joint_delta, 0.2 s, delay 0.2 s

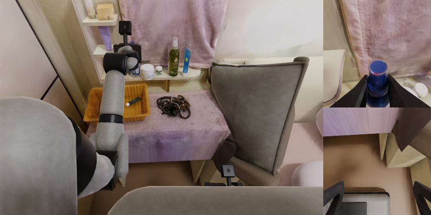R joints 59 33 -4 -143 14 32 17, 284 -162 -111, 67 -1 -74, -1 -100 0, 89. L joints -12 1 2 -112 5 50 -1, 707 184 239, 95 -5 -29, -6 -100 0, 25. Torso joints 560. Base. Camera 65 62 554, 70 0 -72, 0 -100 0

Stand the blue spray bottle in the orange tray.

R500500500500500500500499 L521509501454507530503475 B500500500
